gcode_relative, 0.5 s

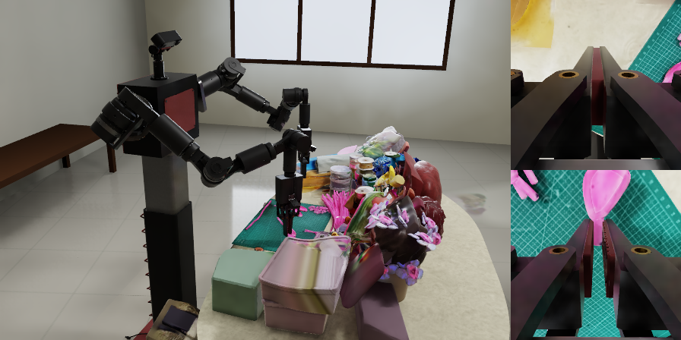R 488 -99 51, 0 -2 -100, -67 -74 2, 6. L 428 343 109, 1 0 -100, 50 -87 1, 0. Camera 939 -1677 888, -32 88 -34, 94 34 0

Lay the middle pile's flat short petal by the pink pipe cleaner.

T1 G91 G1 X-115.0 Y7.8 Z-10.3 A0.3 B-0.1 C7.8 S0.0
